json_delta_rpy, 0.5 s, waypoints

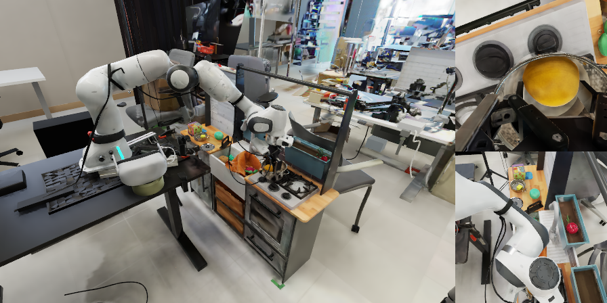R 638 -384 176, -1 0 -100, 27 96 0, 69. Camera -124 -1055 890, 50 69 -52, 81 -59 0

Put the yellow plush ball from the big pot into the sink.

{"arm": {"position": {"x": 0.8, "y": -1.7, "z": -1.3}, "rotation": {"roll": -0.2, "pitch": -0.4, "yaw": 0.6}, "grip": 0.79}}
